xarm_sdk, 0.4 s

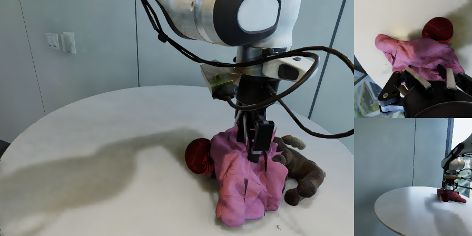R 397 -341 71, 1 -1 -100, 90 43 0, 74. Camera -64 -363 352, 84 33 -44, 38 -92 3
arm.set_servo_cartesian([396.9, -340.6, 70.5, 179.7, 1.0, 115.3])
arm.set_gripper_position(721)

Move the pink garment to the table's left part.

arm.set_servo_cartesian([389.0, -335.3, 61.4, 180.3, -0.2, 116.3])
arm.set_gripper_position(192)
